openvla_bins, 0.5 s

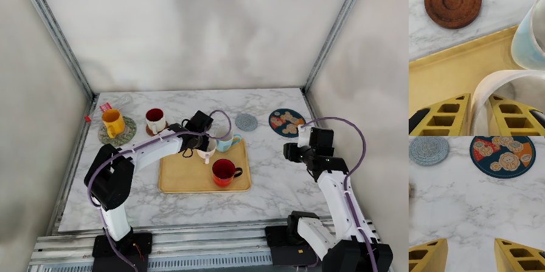R 337 46 869, -2 -16 99, 100 -2 2, 39. L -20 17 938, 15 3 99, 95 27 -15, 11. Camera 897, 1 -57 -82

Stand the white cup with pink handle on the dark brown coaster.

128 128 128 128 128 128 105 128 128 128 127 128 128 0
